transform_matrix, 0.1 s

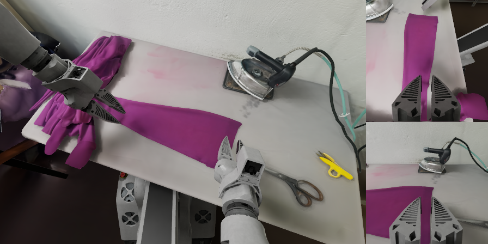R 209 -247 63, 75 -24 -62, -30 -95 1, 34. L 312 142 59, -13 -40 -90, -96 29 1, 34. Base. Camera 75 -72 552, 39 -2 -92, -2 -100 2
right matrix: 0.591 -0.304 0.747 0.209 -0.184 -0.953 -0.242 -0.247 0.785 0.005 -0.619 0.063; gripper: 0.034
left matrix: -0.254 -0.958 -0.134 0.312 -0.868 0.287 -0.405 0.142 0.426 0.013 -0.905 0.059; gripper: 0.034
base: 0.000 0.000 0.000

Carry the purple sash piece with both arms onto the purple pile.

right matrix: 0.590 -0.307 0.747 0.207 -0.189 -0.952 -0.243 -0.246 0.785 0.002 -0.619 0.061; gripper: 0.035
left matrix: -0.266 -0.955 -0.130 0.318 -0.867 0.296 -0.402 0.141 0.422 0.006 -0.906 0.064
